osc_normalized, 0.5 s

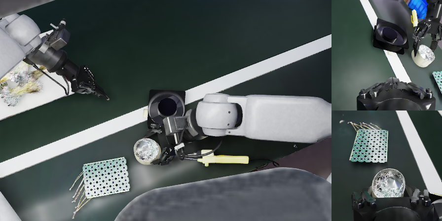R 274 28 23, -6 60 -80, 100 9 0, 76. L 446 126 57, -43 -57 -70, -90 19 39, 0. Camera 110 1 954, 28 -5 -96, -16 -99 0

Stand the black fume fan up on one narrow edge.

[0.002, -0.003, 0.004, 0.000, -0.002, 0.012, -1.00, 0.000, 0.000, 0.000, 0.000, 0.000, 0.000, 1.00]
